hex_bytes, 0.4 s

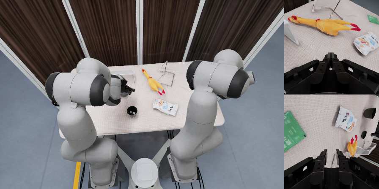R 415 967 622, -67 72 16, -74 -67 -6, 22. L -69 1005 660, 67 68 31, 58 -22 -78, 1. Camera 1113, 0 85 53, 100 0 0

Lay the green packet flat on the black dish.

9B434C629727608BA0BE19A9C75A826E06EA5BBFEA
